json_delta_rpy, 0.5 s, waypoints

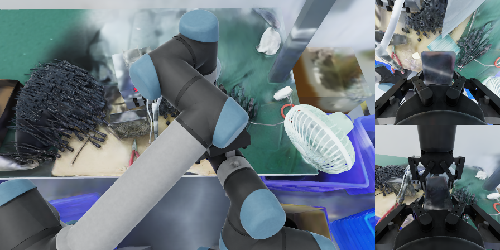R 394 -98 165, 81 26 -53, 30 -95 0, 77. L 447 -79 154, -17 -6 -98, 34 -94 0, 77. Camera 142 -37 748, 42 0 -91, -1 -100 0

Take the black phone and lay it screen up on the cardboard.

{"right": {"position": {"x": -0.1, "y": 1.1, "z": 0.4}, "rotation": {"roll": 0.5, "pitch": 0.0, "yaw": 0.0}, "grip": 1.00}, "left": {"position": {"x": 0.0, "y": 0.1, "z": 0.2}, "grip": 0.79}}
